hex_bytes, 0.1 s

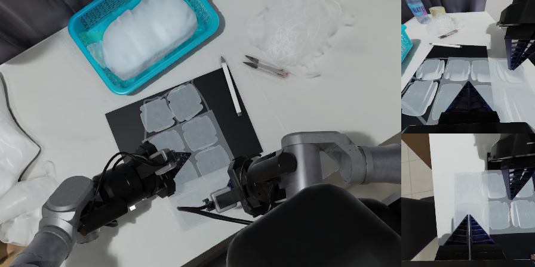R 60 1222 -15, -46 86 -20, -40 -1 92, 5. L -29 1230 66, 75 52 40, 48 0 -88, 0. Camera 1243, 0 100 9, 100 0 0

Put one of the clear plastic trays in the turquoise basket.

82A8067B1800800800FFF800800800800800800FFF
